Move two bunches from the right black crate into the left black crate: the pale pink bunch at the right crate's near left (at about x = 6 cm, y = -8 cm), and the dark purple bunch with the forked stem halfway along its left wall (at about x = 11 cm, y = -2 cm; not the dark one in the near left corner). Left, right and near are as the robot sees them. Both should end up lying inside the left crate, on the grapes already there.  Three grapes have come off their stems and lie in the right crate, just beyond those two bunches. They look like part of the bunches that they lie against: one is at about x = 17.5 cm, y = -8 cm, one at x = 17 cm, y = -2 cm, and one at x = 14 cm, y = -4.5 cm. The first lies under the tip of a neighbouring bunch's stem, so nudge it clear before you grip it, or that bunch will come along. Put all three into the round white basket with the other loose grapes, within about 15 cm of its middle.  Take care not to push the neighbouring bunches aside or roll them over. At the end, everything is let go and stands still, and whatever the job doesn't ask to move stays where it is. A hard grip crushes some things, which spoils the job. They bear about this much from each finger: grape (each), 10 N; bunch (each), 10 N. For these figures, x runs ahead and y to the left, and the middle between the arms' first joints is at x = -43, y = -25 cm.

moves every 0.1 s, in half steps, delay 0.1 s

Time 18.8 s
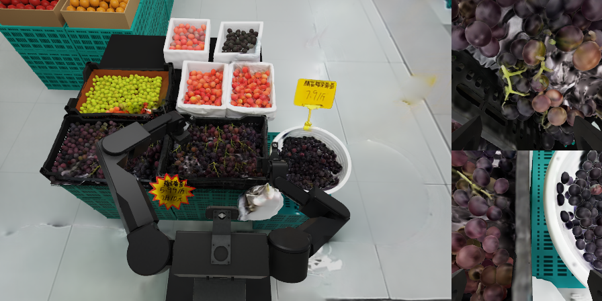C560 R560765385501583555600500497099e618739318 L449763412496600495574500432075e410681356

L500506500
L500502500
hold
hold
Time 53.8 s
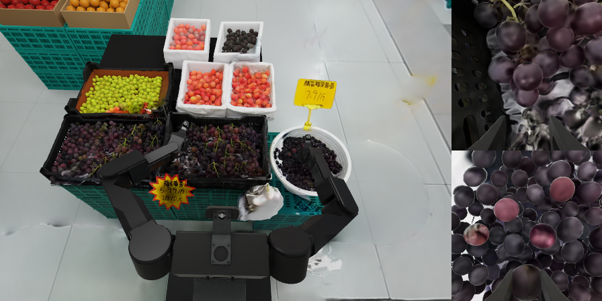C560 R613799414501590543600500497020e621730320 L447777422491587549593525472035e397714349

R500524496 L495522509
R502518499 L495514509
R503512501 L497510512
R503514501 L498514510
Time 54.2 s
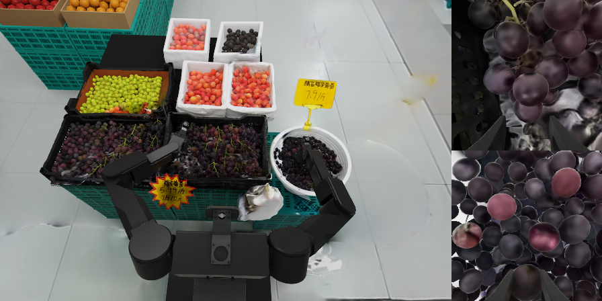C560 R614804414501591542600500497020e620732321 L446781424491587549593525473035e399716349

R500512500 L499512507
R500512500 L499512507
R500514500 L499512507
R499516498 L499512507
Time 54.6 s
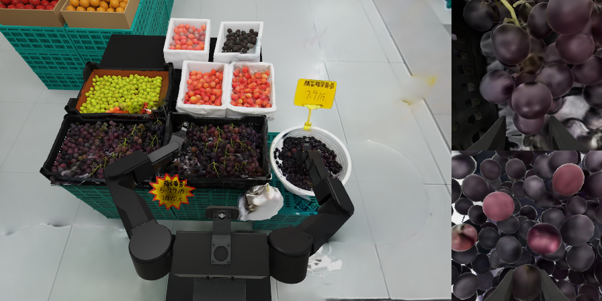C560 R614806414501591542600500497020e619733322 L446783426491587549593525473035e400717350

R499512498 L498510505
R502506499500500500516 L498504505499498498495
R503500501502500499516 L501500502499500498495
R501498502500500500511 L501498502501500497495
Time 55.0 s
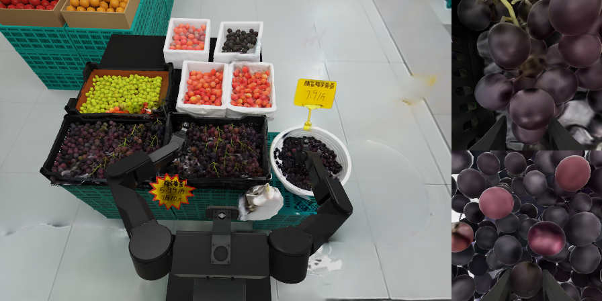C560 R614808414501591542600500497029e618734322 L446785426491587548593525473032e401718350

hold
hold
hold
L499496503
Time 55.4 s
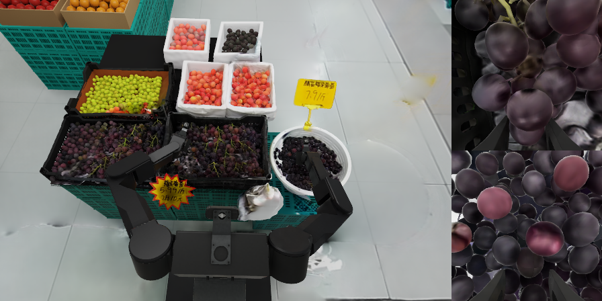C560 R614808414501591542600500497035e618734322 L446786426491587548593524473029e401718350

L499496503500500500495
L499496503500500500495
L499496503500500500495
L499496503500500500495
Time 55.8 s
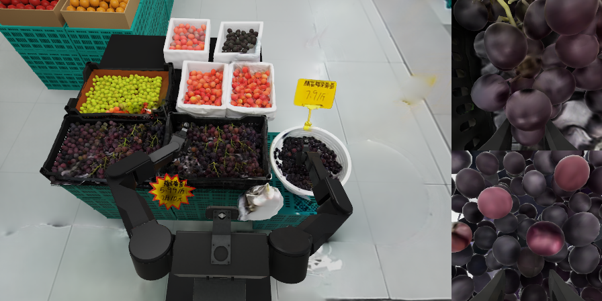C560 R614808414501591542600500497035e618734322 L446786426492587548593524472024e401718350

L499496503500500500495
L499496503500498500495
L499496503500498500495
L499496503502500499495
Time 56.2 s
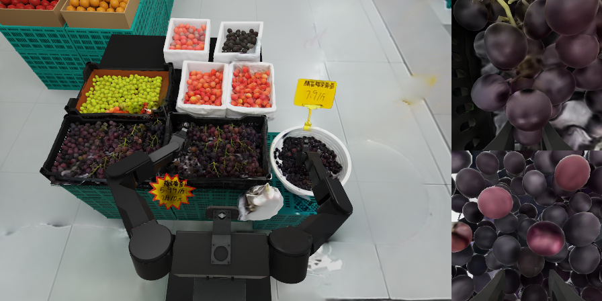C560 R614808414501591542600500497035e618734322 L446786426492587548593524473020e401718350

L500498500500500500495
L500500500500500500508
hold
hold
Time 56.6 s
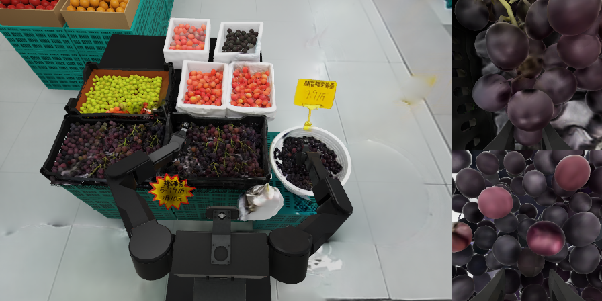C560 R614808414501591542600500497035e618734322 L446786426492588548593524473020e401718350

hold
R500478500 L500482491
R500454500 L502466481
R487426506505496506505 L509440472
R480408509509492514505 L512420470504504500500
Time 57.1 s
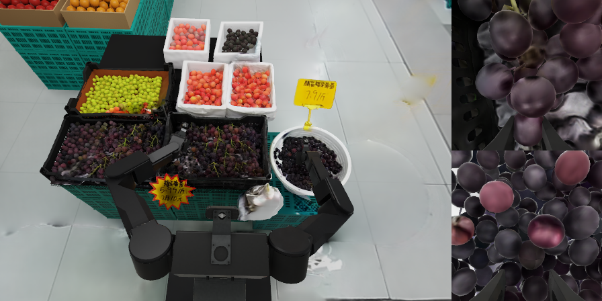C560 R613806412501592540600500497036e619732321 L445784424490588546594524474020e399717349

R470400508509490518500 L521400461508510498500
R465398506509490520500 L527390454509514496500
R459398506510488522500 L538392455515522490500
R456400505509488523500 L547398464522530485500
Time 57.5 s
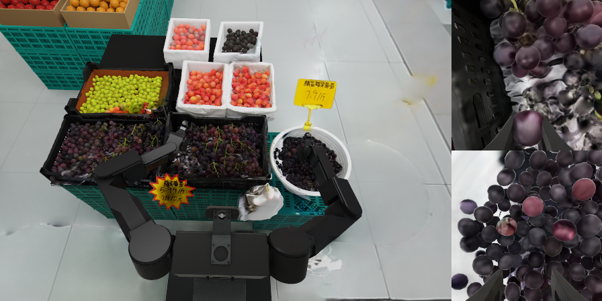C560 R606789412484590541599516504039e624727318 L449765415496587549593522470020e392710346

R455402504509488523500 L550420470521534483500e462496467
R453402503509488523500 L545434474518534482500e467504467
R455410499508488521500 L539454479516530483500
R455416499508488521500 L531478476514526487500
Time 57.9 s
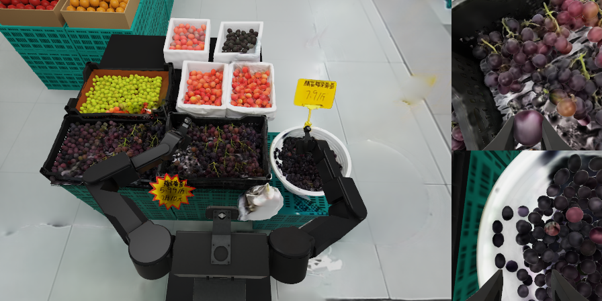C560 R596773412467585541594531512039e626724316 L458750412518578560586517452020e386708341

R469434499507492514500 L522490481508518489500
R468436498507492514500 L524486482508520489500
R460432495505492520500 L530482484512524488500
R468438498505492515500 L521486483508518489500
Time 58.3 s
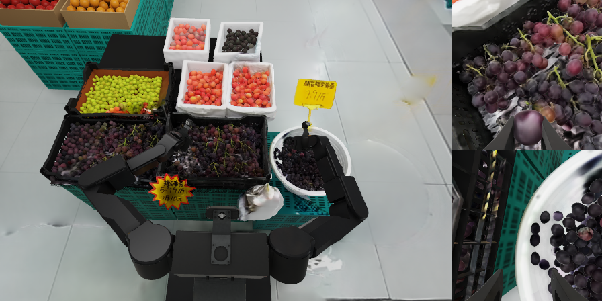C560 R588763411454579539589543517039e627723316 L464746410534570563579515440020e383708338

R463438498505492515500 L521488483506518490500
R451436495505490520500 L527484483510524489500
R455444495506490517500 L520486486509518491500
R449442495506490517500 L516488488509516491500
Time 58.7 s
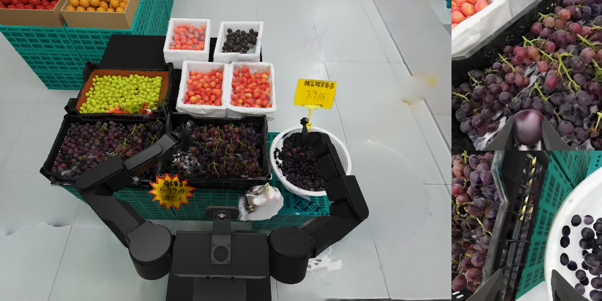C560 R582755410444574538583551522039e627723316 L469742409546564562572514432020e382708336

R441442493505490520500 L524486486512522488500
R446446495506490517500 L519490489506518490500
R443446492506488517500 L515490490506516490500
R440446491503490521500 L520484495512520488500
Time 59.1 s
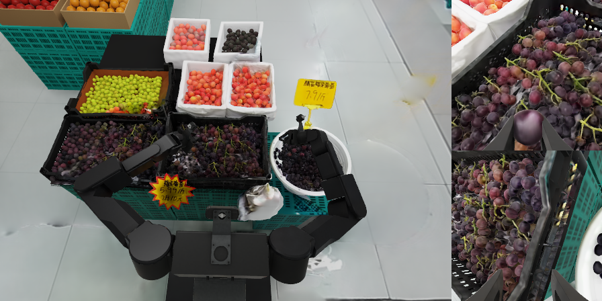C560 R573748409434566535575561526039e626724317 L475738405560555558561514422020e381709335

R447450492506490517500 L512490497509514491500
R442450490506488517500 L510492497507514492500
R439448487503488521500 L519486493511520490500
R444454489504490518500 L513490498509516491500
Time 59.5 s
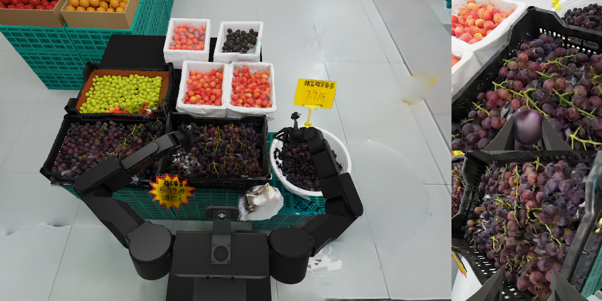C560 R563741408424557531565570530039e624725319 L480733403573545552551516415020e381709335

R441456488504490518500 L516490501510516493500e506516504
R438454485503490521500e489506514 L523486498513520489500e510518506
R445460486504490518500e490506511 L525488497510516489500
R441464484505488515500 L523492498509516491500
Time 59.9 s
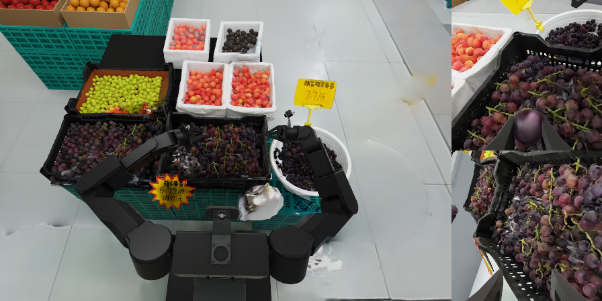C560 R552734406415546526553578534039e621728322 L484729402582535545540519411020e382710335

R435462484503488521500 L526486494511522490500
R439466485502490519500 L523490498509516491500
R439466483502490519500 L523484502511516490500
R438466481503490521500 L527478496515522489500
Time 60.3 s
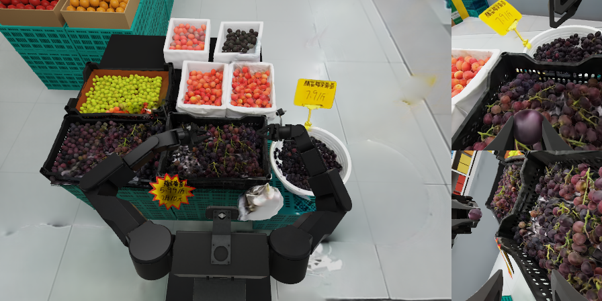C560 R540727404408535520540583538039e616731326 L489725400591525533527524407020e384711338

R443474483501490517500e465544515 L523482502512516492500
R439476478500488518500e457552516 L525480501512516492500
R436468482501490521500 L528472498515520489500
R447472481502492519500 L525472501511516490500
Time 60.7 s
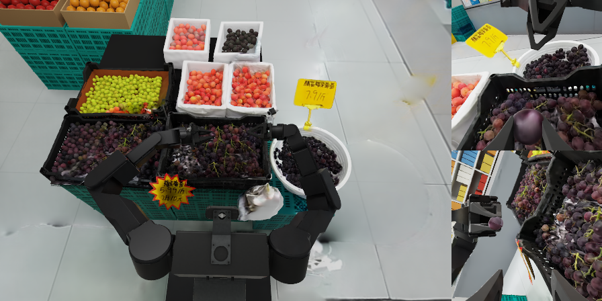C560 R529724402404524515528587540039e611737329 L493723398596517523517528406020e387712340

R447470481502490519500 L525470501514516491500
R449474482500490518500e451544513 L522470500515518490500
R445474482501490517500e442548514 L523472502514516491500
R465482488502496514500 L516482506509510496500
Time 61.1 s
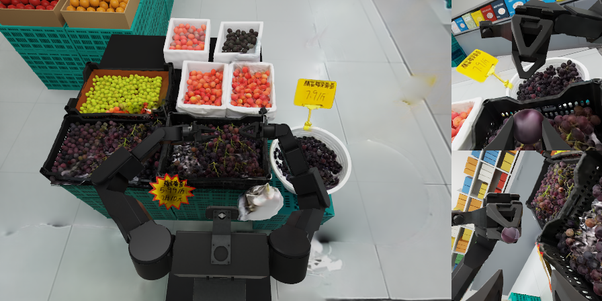C560 R519719400401513509515590541039e604742332 L498718397599508510507534406020e391713344

R479488488502498508500 L511484504507508497500
R488486493502498508500 L511482504509508496500
R479484488502496508500e469526504 L514482502509508496500
R477486489502496508500e464528504 L513484500507506497500
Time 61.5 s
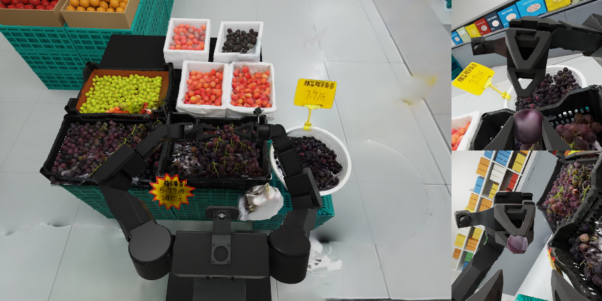C560 R513716398400507506508591541039e597747334 L500716397600503503502538408020e394713347

R482486491503498510500 L512486501505506497500
R489490492501498506500 L509488500506506499500
R492490493 L510486502506504499500
R488490493503498505500 L509486500506504499500
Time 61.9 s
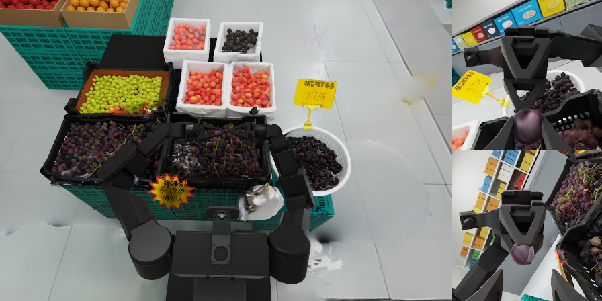C560 R510715398400503504504591541039e592750335 L502715396600501500499539408020e396713348

R487488491503498505500e476518500 L509488500506506499500
R492492493e479516499 L509490500506504499500e510504506
R497494495 L506492504e506506504
R505498496 L503494501
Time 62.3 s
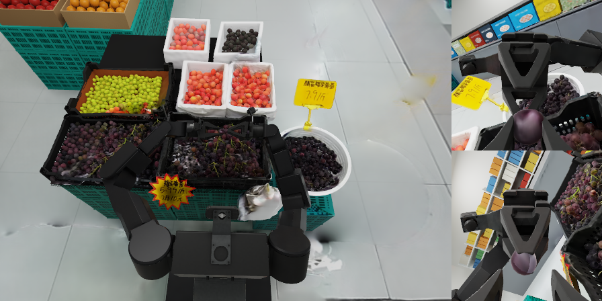C560 R507714397400500503501591541039e589752336 L502712396600500498498542409020e397713349

R505498497 L503506501
R505498497 L503506501
L504504500
L504502498
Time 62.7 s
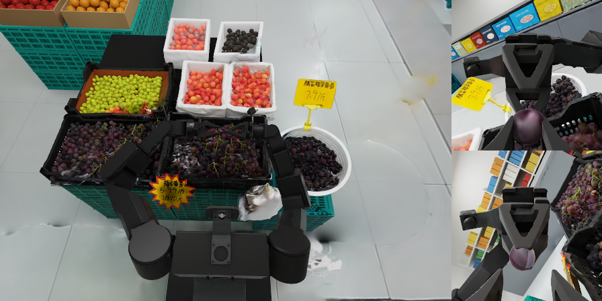C560 R507713397400500503501591542039e589752335 L502713397600500498498543410020e397713349

hold
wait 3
R488500499
R479498499
R471496496
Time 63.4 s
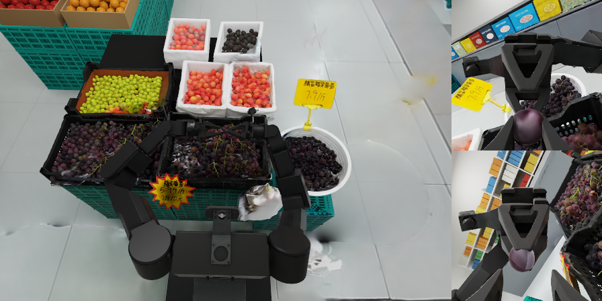C560 R508714397400500504502591542039e589752335 L503713396600501497497543410020e398713349

R476494496
R473494495
R474496497
R471498496
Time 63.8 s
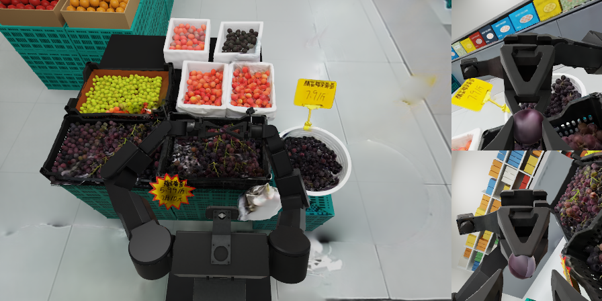C560 R505714397400500505502591541039e588752336 L503713396600501497497543410020e398713349

R471496496
R471496496e476506509
R476494496e477504509
R482490495500496504495
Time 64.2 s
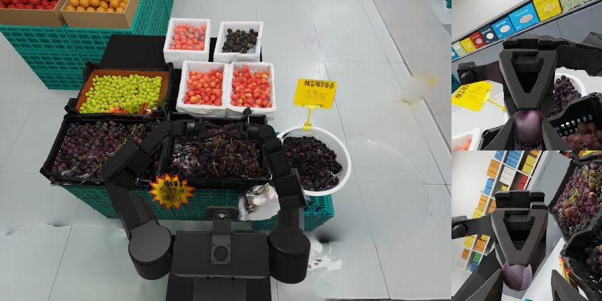C560 R501714397400501504502591541039e586753337 L503713396600501497497543410020e398713349

R492490497501498502495
R495492498501498502495
R495492498501498502495
R495494498501498502495
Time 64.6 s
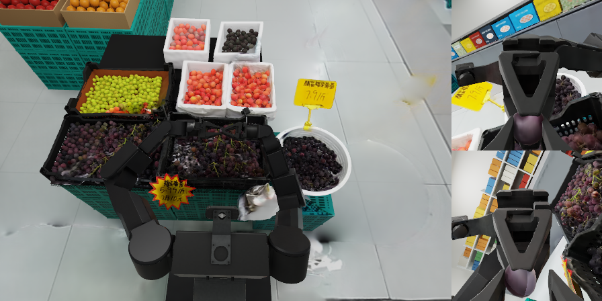C560 R501714397400501504502591541032e585753337 L503713396600501497497543410020e398713349

R495496498
R496496500
hold
hold
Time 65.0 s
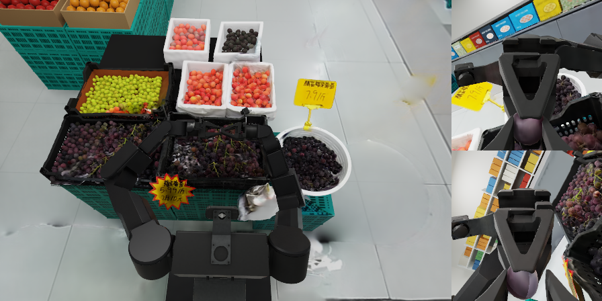C560 R500714396400500503502591541030e584753337 L503713396600501497497543410020e398713349

R500498500500500500495
R500498500500500500495
R500498500500500500495
R500498500500500500495
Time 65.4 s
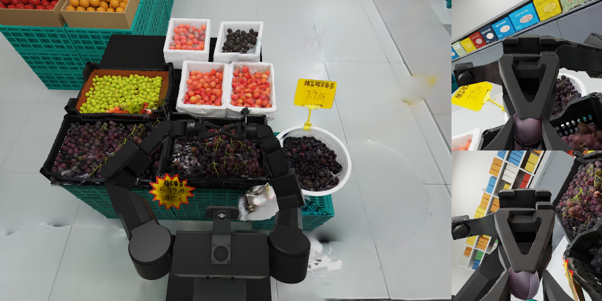C560 R500713396400500503502591542024e584753337 L503713396600501497497543410020e398713349

R500500500500500500495
R500502500500500500495
R500502500500500500495
R500502500500500500495
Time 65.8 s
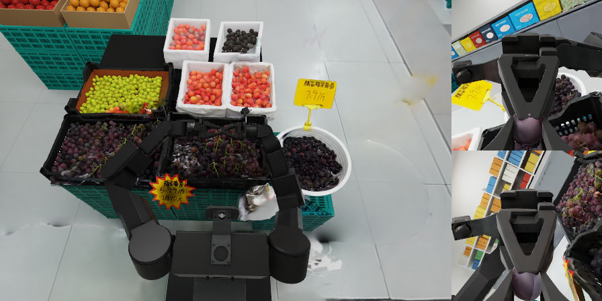C560 R500713396400500503502591542020e584753337 L503713397600501498497543410020e398713349

R500502500500500500495
R500502500500500500508
hold
hold
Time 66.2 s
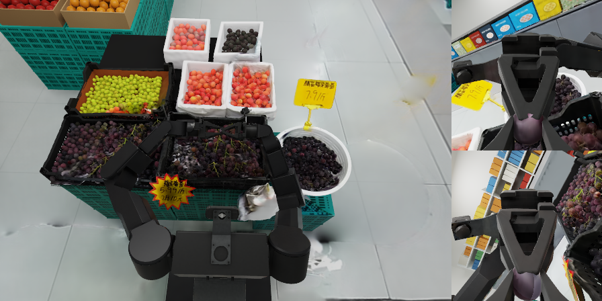C560 R500713396400500503501591542019e584753337 L503713397600501498497543410020e398713349

hold
L500500500500500500514
L500500500500500500512
L500500500500500500508
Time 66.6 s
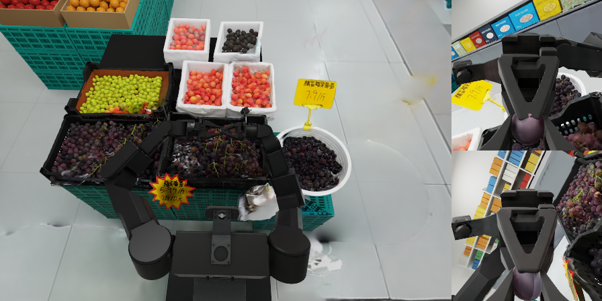C560 R500713396400500503501591542019e584753337 L503713397600501498497543410027e398713349

hold
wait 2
R524502500 L479500501
R548502499 L454502502498498501500
R574510507498506492500 L445512511495490507500
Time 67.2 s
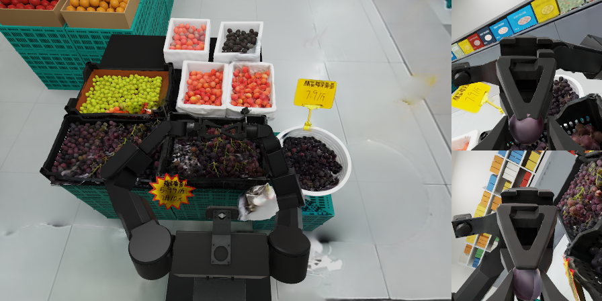C560 R503713395400500501500590543019e587753336 L501713396600501496496542409031e396713348

R587524511499512483500 L447520514490484511500
R584528509499512480500 L461524507487486511500
R555516503500508487500 L479522499493492508500
R553518504502510486500 L480524496491492509500
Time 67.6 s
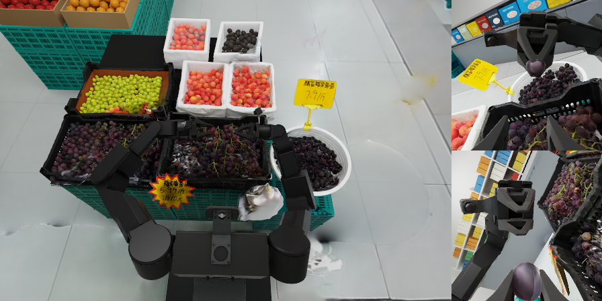C560 R516716397401509507511590541019e595750333 L492715399600507506503538407031e391711344

R561522502502510481500 L475526499488490512500
R582528505500512478500e573462467 L467530500486488513500
R562518504501510484500e559466474 L476520500491490509500
R556522502499508483500 L480520496491492509500
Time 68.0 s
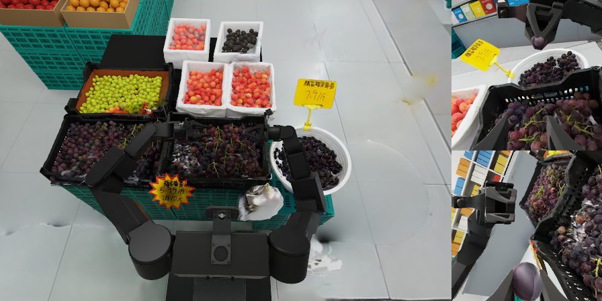C560 R530721398403522515526588540019e605746328 L486720401598515515509531405031e387710341

R555518505500508482500 L479524497490490511500
R574524507502510477500 L469530499489488514500
R561514506501510484500e547460478 L475518499491492509500
R555518509499510485500e545458478 L479516499491492509500
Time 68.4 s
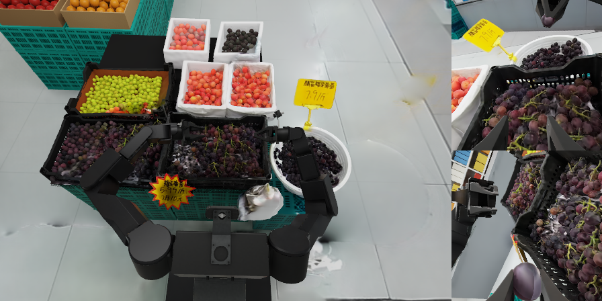C560 R539724399407531520537584540019e613741323 L481724402595523521514525404031e384709338

R565524507499508480500 L479518501489488510500
R583526511500512478500 L470522501489486514500
R562518510499510485500 L475514499491492509500
R557520508499510485500 L479512497493492508500e489500487
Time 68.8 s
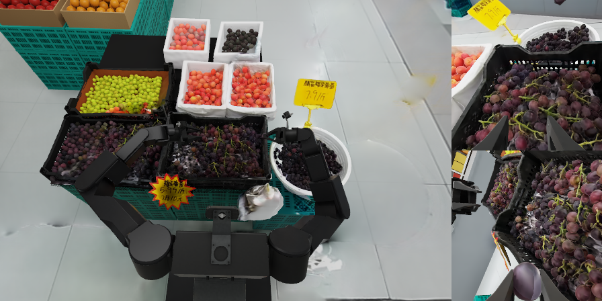C560 R551728400412541524548579538019e620734319 L476729403591532527521519404031e381708335

R563528507499510480500e535458476 L477514502490488511500
R582534510498514477500e541448469 L470516501490486511500
R568522508497512484500 L478516500493492508500
R557520508499510485500 L479518497490492507500
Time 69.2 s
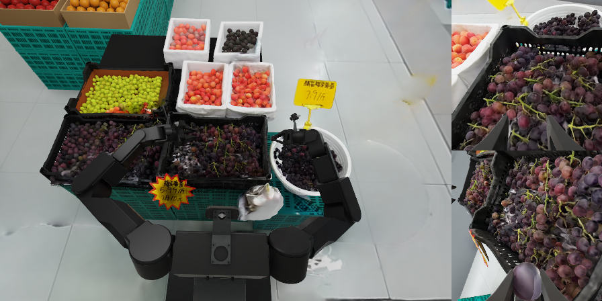C560 R560733400419551528558573535019e625729315 L472731404586539532528516405031e380707333

R559530507499510480500 L476524500487488511500
R579536507498514477500 L467526500488486512500
R564524505499512483500e522466481 L477514498493492508500
R558530506498510486500e520466482 L481514498491492509500
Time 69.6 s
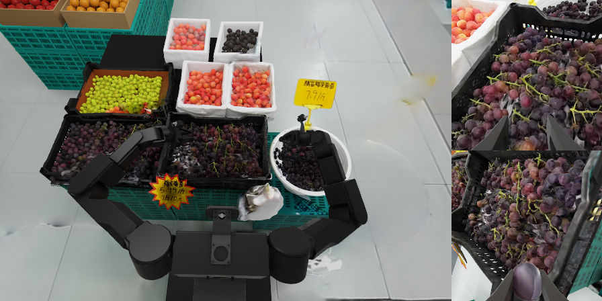C560 R571738402427560534569565532019e628726312 L467735405581547536535511407031e378706331

R563536506498510481500 L477518502488488512500
R579542507498514477500 L470520501488488512500
R559530503497510484500 L478506500495492507500
R556532502497510484500 L479506503495490507500
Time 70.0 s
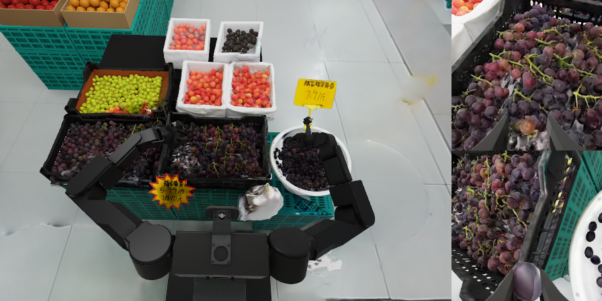C560 R581744403437568537577557528019e630722309 L462741406574555538541507409031e377706330

R562544504499512480500 L478512504490488511500
R574552502496514478500 L471518505488488512500
R558540497495512485500 L480504505495492509500
R552544497495510485500 L480508509495490509500
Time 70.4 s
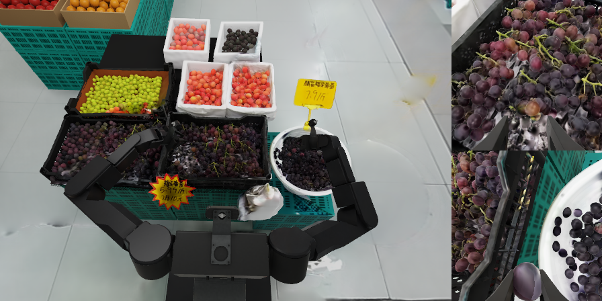C560 R591751404449575541586547522019e632720307 L457745407566564540549504413031e376705329

R559552498497510479500 L477516511492488511500
R570562498496514478500 L474524510488486512500
R555548494495512485500 L482512509493490508500
R550546494495510485500 L488518512495492507500
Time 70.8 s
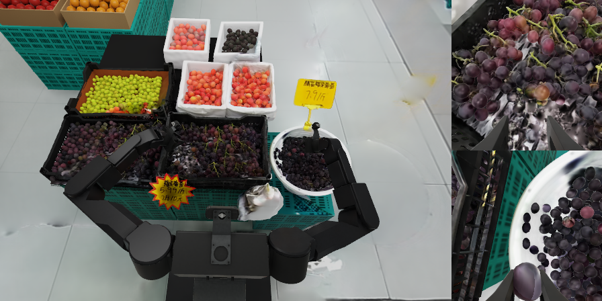C560 R600760404461581543592536516019e632720307 L453750408558571540555502417031e377705330

R556552497497512479500 L484530521492488511500
R566566495494514478500 L481544525488484512500
R549552492493510486500 L493530517491490509500e514514515
R548550493493510486500 L500538518493494508500e518522518
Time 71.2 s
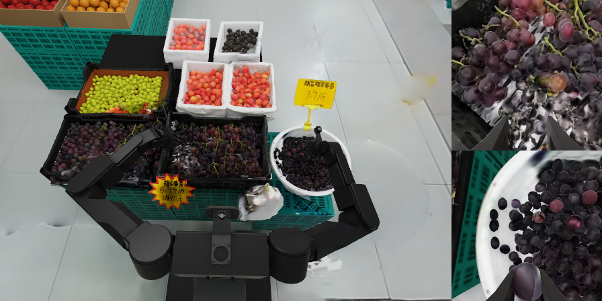C560 R608768405472585544596525511019e632720306 L450756411551576540561501421031e378706332

R550556498497510479500 L501556526493490508500
R553568495495512480500 L504570527490488507500
R534558493494510487500 L504552518492494506500
R526548494495508489500 L502546514494496505500
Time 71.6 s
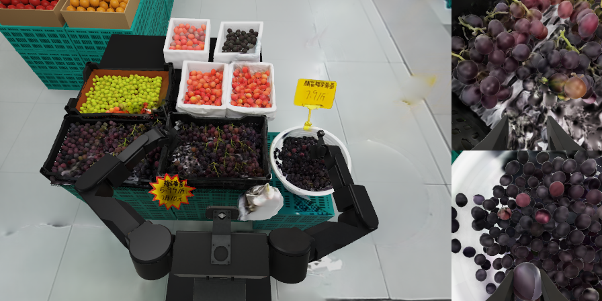C560 R617778405487589544599513504019e631722307 L451765415545580540566500425031e383710336

R525540497497506488500 L505540515
R524542495495506489500 L511542513
R521540492496506491500 L511540508
R517532494497504493500 L505532506
